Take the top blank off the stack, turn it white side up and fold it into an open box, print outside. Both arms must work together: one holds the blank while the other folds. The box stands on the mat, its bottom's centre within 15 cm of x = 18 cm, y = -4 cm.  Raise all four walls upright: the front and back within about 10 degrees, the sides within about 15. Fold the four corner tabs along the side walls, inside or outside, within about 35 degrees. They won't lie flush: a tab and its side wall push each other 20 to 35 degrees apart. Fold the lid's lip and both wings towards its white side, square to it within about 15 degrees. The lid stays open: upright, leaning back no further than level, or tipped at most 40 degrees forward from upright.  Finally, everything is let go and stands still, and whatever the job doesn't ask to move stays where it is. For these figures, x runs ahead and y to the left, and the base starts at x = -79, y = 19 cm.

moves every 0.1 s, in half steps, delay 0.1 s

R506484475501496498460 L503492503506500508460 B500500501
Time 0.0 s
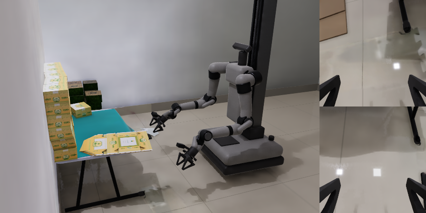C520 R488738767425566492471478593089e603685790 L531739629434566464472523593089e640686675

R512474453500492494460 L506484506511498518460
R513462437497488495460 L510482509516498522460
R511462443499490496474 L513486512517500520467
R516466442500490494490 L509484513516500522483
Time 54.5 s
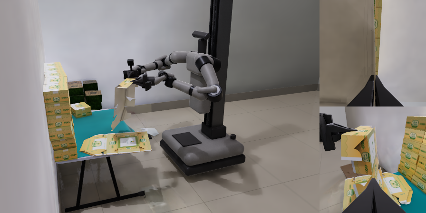C520 R451625721489501401401500511000e519620833 L458617669401501488500400499001e579627641

hold
hold
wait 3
R507494516 L497494497494514493499
R514490531 L494490493489528485499
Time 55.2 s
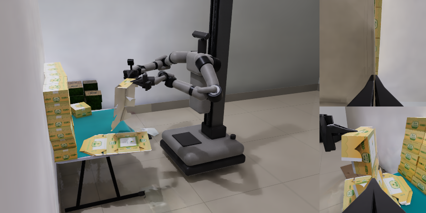C520 R450624723489499401401499511000e520618834 L457617671400501492499400499001e580626640

R520494538 L494488483484530481499
R525498535 L494508489482526485499
R517494522 L497504497492516486499
R514496503 L500488489500506489499
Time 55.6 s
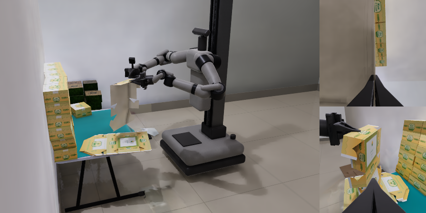C520 R453623730489500401401499511000e523608837 L456617668401511509490401512001e583621640

R517488511499500497500 L497486497494514489499
R508482514 L498488499498514489499
R516482519498502499500 L494486487492516488499
R512488513 L498486495498514489499
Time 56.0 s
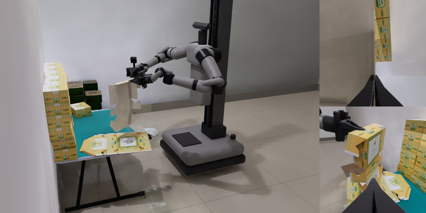C520 R456623732489499401401499511000e526601838 L455616669403518519486403517001e583612641

R522484511499504497500 L496482488495518485499
R531478508498506499500 L493476491488526487499
R526480504 L495482492493518484499
R531488493499502497500 L493470491492518486499
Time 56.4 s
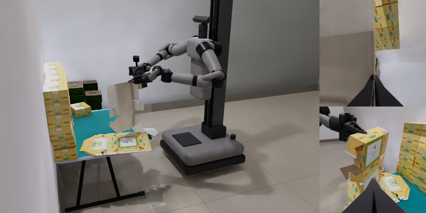C520 R460621734487498401401498513000e529595839 L454616665408528529479405525001e581602641

R532480489494506498500 L495474502490528481499
R536474484494510500500 L490472492484530481499
R543476478492508499500 L488462493481528484499
R542478475494508500500e502482507 L485462501477530487499
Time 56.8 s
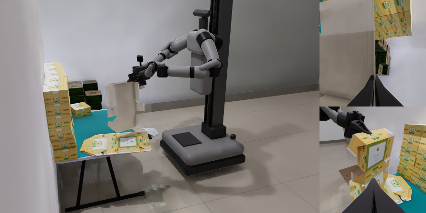C520 R467619731482495402402499518000e532592839 L454614666421543544473411538001e574586640

R539484477494508500500e495484507 L485468501476530489499
R527494485 L484474502473528492499
R510498495 L484476507471528491499
L487478510471528491499e445440520
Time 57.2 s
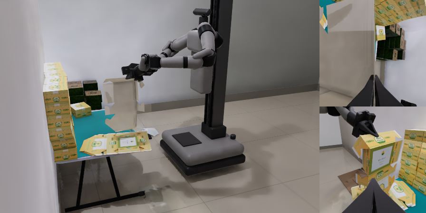C520 R472617728479492403402500521000e533591839 L452611665437560550476424561001e562572642

L486476509471526493499
L486474509471526493499
Re489488502 L486478514473528492499
Re488486504 L487480512472528494499e450446534
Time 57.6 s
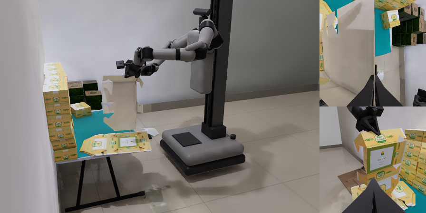C520 R472617728479492403402501521000e532590839 L451609666451573547484440578001e552564646

L488478515471526497499e458440535
R496494500 L492476516468528498499
L492476516470526501499
L495482519470526501499
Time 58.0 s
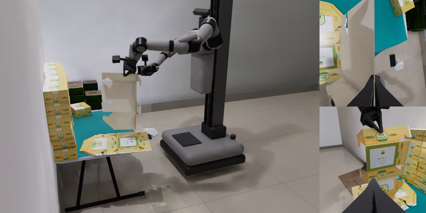C520 R472617728479492403402500521000e532589839 L450607668460584537499459591001e546556651

L500486517470526501499e489460522
L500482522470526506499e495456519
Re489488502 L496476522469526507499
Re487486501 L497478518469526507499
